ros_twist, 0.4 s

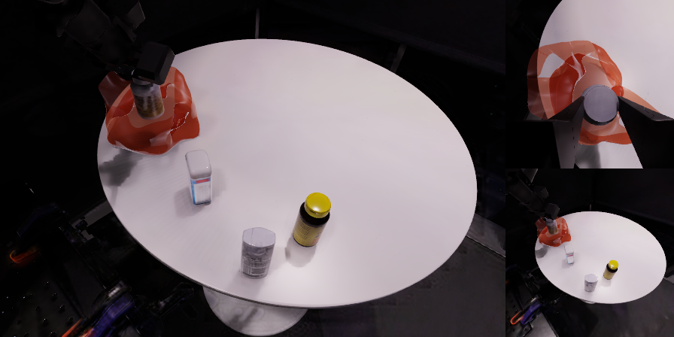R 452 221 164, 50 26 -83, 44 -90 -2, 35. Camera 252 -286 478, 48 45 -75, 73 -68 6

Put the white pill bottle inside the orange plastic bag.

twist: {linear: {x: -0.013, y: -0.005, z: -0.132}, angular: {x: 0.00, y: 0.00, z: 0.00}}
gripper: {position: 0.024}
